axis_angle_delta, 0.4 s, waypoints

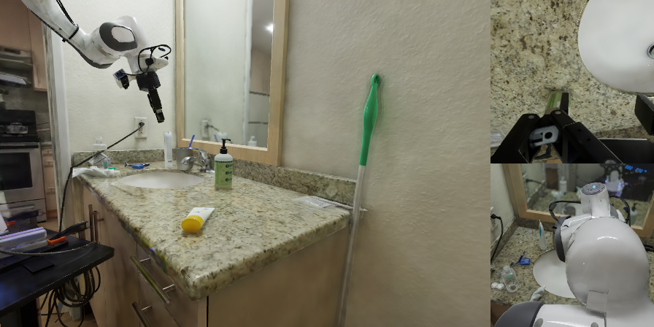R 447 -217 241, 14 -26 -96, 73 68 -8, 69. Camera -269 -847 228, 91 38 -15, 39 -92 3

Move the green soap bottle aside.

position: 6.1 -12.4 -0.6; rotation: -0.29 -0.30 -0.91 27.5; gripper: 6.2
